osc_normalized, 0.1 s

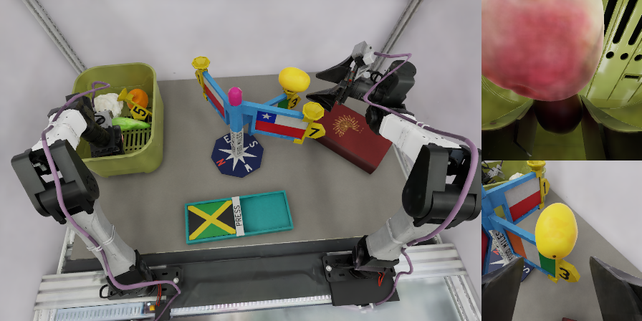R 468 -216 267, 49 87 1, 87 -49 0, 83. L 393 432 48, 16 -1 -99, 18 -98 4, 48. Camera -33 32 816, 45 -3 -89, -7 -100 -1

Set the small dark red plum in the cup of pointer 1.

[0.000, 0.000, 0.000, 0.000, 0.000, 0.000, -0.87, -0.001, 0.000, -0.002, 0.000, 0.000, 0.000, 0.90]
